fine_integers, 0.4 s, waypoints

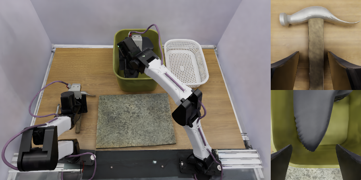R 424 53 217, 73 9 -68, 12 -99 0, 86. L 274 340 19, 78 10 -62, 11 -99 -1, 56. Camera -169 18 940, 52 2 -85, 7 -100 2
42434,5338,21717,-28294,-1640,-12410,8620,27445,33981,1919,-27697,-1492,-13429,5641

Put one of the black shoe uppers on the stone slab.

45282,6234,17589,-28207,-1532,-12852,8620,27238,33511,2126,-27697,-1492,-13429,5628
